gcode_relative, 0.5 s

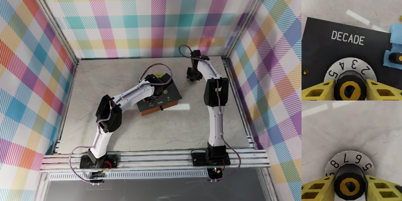R 539 -283 28, 26 -8 -96, -28 -96 0, 32. L 347 31 130, 42 24 -87, 50 -87 0, 32. Camera -162 21 959, 49 -1 -87, -2 -100 -1

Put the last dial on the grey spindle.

T1 G91 G1 X0.1 Y0.4 Z14.4 A0.0 B0.0 C0.0 S0.0
T2 G91 G1 X-0.5 Y-0.6 Z-2.4 A0.3 B-0.1 C0.0 S0.0
